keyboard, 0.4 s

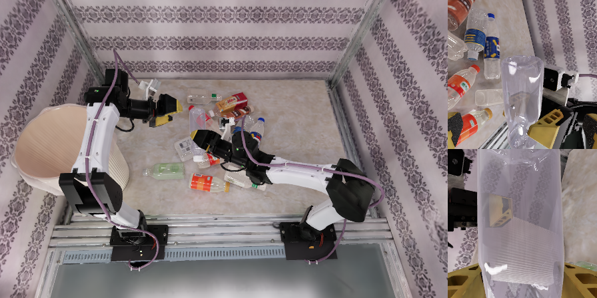R -76 695 437, -86 10 49, 27 92 28, 48. L -146 636 487, 88 44 21, 48 -84 -24, 92. Camera 950, 2 87 49, 100 -2 0

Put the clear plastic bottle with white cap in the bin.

R> w1 x25
